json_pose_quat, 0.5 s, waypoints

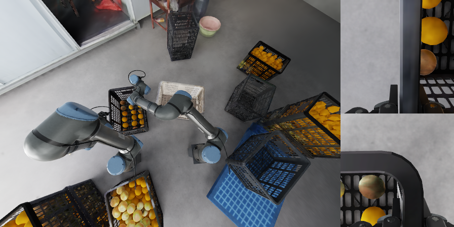R 719 217 262, 22 2 -98, 10 -99 1, 18. L 333 510 266, 0 0 -100, 11 -99 0, 18. Camera 73 5 1326, 31 -8 -95, -10 -99 6
{"right": {"position": [0.719, 0.217, 0.262], "rotation": [0.003, -0.993, -0.050, -0.111], "gripper": 0.018}, "left": {"position": [0.333, 0.510, 0.266], "rotation": [0.002, 0.999, 0.053, 0.002], "gripper": 0.018}}

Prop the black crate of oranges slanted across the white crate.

{"right": {"position": [0.720, 0.217, 0.304], "rotation": [0.002, -0.992, -0.050, -0.112], "gripper": 0.000}, "left": {"position": [0.333, 0.511, 0.308], "rotation": [-0.001, 0.999, 0.053, 0.001], "gripper": 0.000}}
